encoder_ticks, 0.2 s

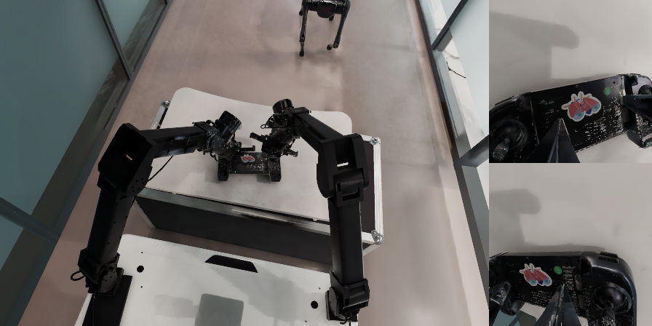R joints 18 132 101 -45 -20 28, 441 -81 53, 4 38 -92, -11 -92 -38, 0. L joints -33 127 88 -23 4 -33, 427 8 55, 33 -32 -89, -6 -95 32, 0. Camera -91 -45 904, 50 3 -86, 10 -100 3
2247,3553,3201,1534,1824,2371,0,1673,3491,3052,1788,2094,1669,0

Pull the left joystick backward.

2249,3568,3194,1559,1802,2384,0,1673,3488,3051,1796,2095,1668,0
